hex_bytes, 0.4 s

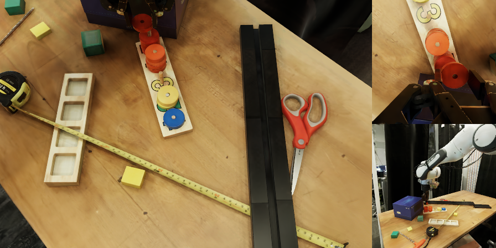R -84 468 445, 0 100 2, -100 -1 6, 36. Camera 568, -2 89 46, 100 2 0

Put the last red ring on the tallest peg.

7F080187C7FB8037F9FF7
